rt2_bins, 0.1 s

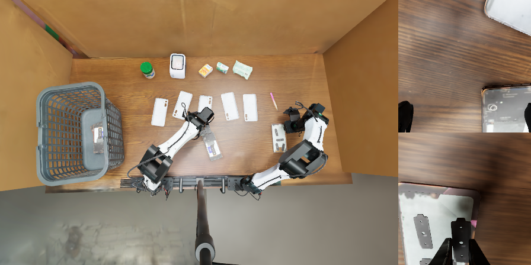R 309 -492 49, 2 2 -100, 12 -99 -1, 14. L 285 15 63, 0 -1 -100, 24 -97 1, 91. Camera 141 1 1019, 15 0 -99, 0 -100 0

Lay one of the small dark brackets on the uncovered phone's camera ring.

0 126 140 128 129 130 129 230 135 138 129 128 129 124 10
